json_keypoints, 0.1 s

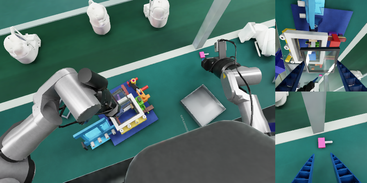R 466 -459 49, 68 -14 -72, -20 -98 0, 37. L 359 37 198, 9 -26 -96, 95 33 0, 75. Camera 144 23 878, 31 -11 -94, -33 -95 0
{"right": {"points": [384.6, -441.6, 135.0, 471.9, -430.6, 48.5, 460.3, -486.7, 48.7]}, "left": {"points": [347.4, 67.7, 313.5, 403.6, 52.4, 198.3, 313.5, 21.2, 197.9]}}

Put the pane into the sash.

{"right": {"points": [384.7, -441.6, 135.2, 472.1, -430.4, 48.7, 460.3, -487.1, 48.8]}, "left": {"points": [317.4, 46.7, 285.1, 350.9, 22.9, 169.0, 297.4, 11.2, 169.0]}}
